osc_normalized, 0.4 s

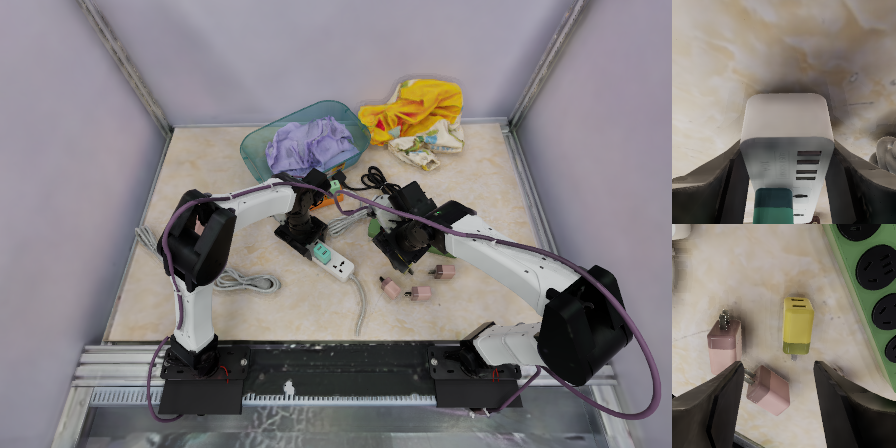R 226 -156 96, 27 25 -93, 71 -71 2, 54. L 289 66 16, 2 2 -100, 79 -61 0, 49. Camera -112 -22 857, 49 3 -87, 0 -100 -3

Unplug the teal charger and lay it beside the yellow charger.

[0.006, 0.542, 0.085, 0.506, -0.478, 0.070, -0.25, 0.000, 0.000, 0.000, 0.000, 0.000, 0.000, 0.84]
